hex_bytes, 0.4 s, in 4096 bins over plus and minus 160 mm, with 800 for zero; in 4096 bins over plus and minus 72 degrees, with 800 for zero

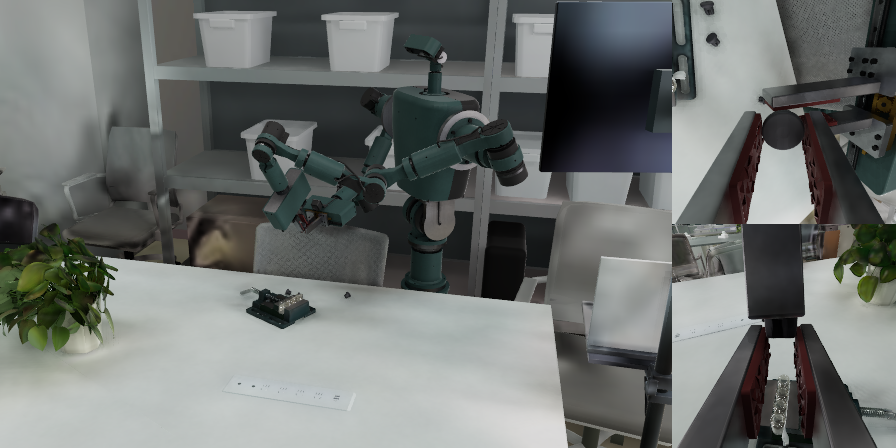R -84 638 1710, -54 22 -81, -83 4 56, 10. L -94 618 1694, 31 83 47, 44 -56 70, 18. Camera 870, 0 34 94, 100 0 0

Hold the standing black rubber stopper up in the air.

8008017FA7FF8007FFB15800800800800800800DFA
